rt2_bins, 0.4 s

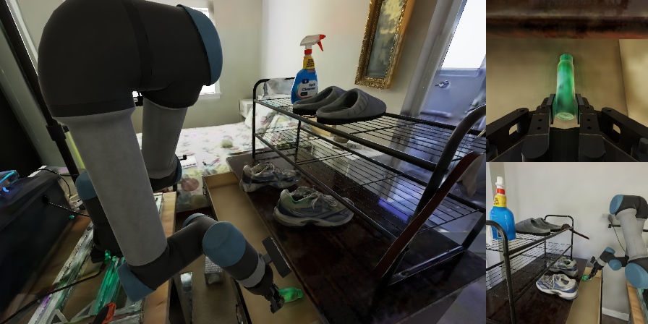R 418 -255 -85, 46 3 -89, 7 -100 0, 24. Camera 265 -545 474, 22 87 -44, 97 -25 -3

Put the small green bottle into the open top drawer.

0 126 128 125 127 132 128 254
